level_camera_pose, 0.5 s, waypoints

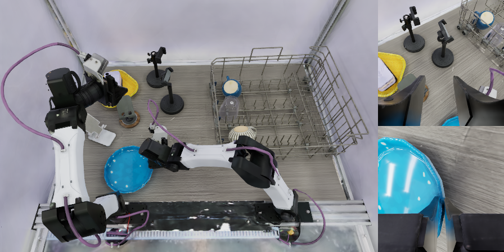R -164 921 373, -45 73 50, 89 36 28, 6. L -237 627 511, 55 27 79, 82 -2 -57, 40. Camera 968, -1 87 50, 100 1 0
R459730343455573550589536528006 L441657378555527579582498443040

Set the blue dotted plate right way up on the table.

R458728344453572552588538527000
